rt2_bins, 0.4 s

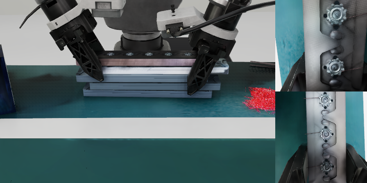R 192 -63 41, 3 47 -88, 100 -3 1, 35. L 192 80 19, -2 -34 -94, -100 2 2, 35. Camera 709 25 264, -89 -5 -45, -5 100 -2

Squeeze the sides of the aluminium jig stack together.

0 127 127 128 128 129 128 74 127 129 129 128 128 128 74
